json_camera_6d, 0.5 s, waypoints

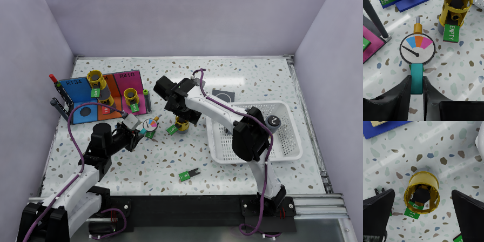R 13 -29 995, 21 1 98, 87 45 -19, 84. L -164 49 961, 60 -44 67, 76 57 -31, 18. Camera 967, 0 -49 -87
{"right": {"position": [0.013, -0.029, 0.995], "rotation": [0.442, -0.893, -0.086, 0.872, 0.450, -0.194], "gripper": 0.084}, "left": {"position": [-0.164, 0.049, 0.961], "rotation": [0.252, -0.696, -0.673, 0.762, 0.571, -0.306], "gripper": 0.018}}

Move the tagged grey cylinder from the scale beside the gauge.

{"right": {"position": [0.011, -0.018, 0.985], "rotation": [0.678, -0.687, 0.263, 0.734, 0.607, -0.305], "gripper": 0.086}, "left": {"position": [-0.164, 0.048, 0.961], "rotation": [0.252, -0.695, -0.673, 0.762, 0.572, -0.305], "gripper": 0.000}}
